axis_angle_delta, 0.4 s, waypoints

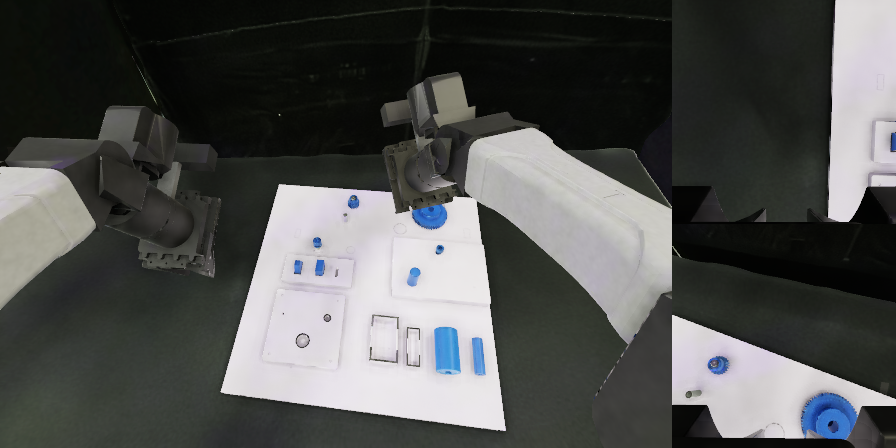R 529 -156 61, 56 10 -82, 16 -99 -1, 37. L 425 179 86, 31 -5 -95, -17 -99 0, 35. Camera 182 -21 533, 57 -1 -82, -7 -100 -4

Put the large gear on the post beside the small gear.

right position: -0.8 -4.2 2.1; rotation: -0.01 -0.70 -0.71 5.1; gripper: 4.9
left position: 0.0 0.0 0.0; rotation: -0.10 -0.65 -0.75 0.1; gripper: 3.5
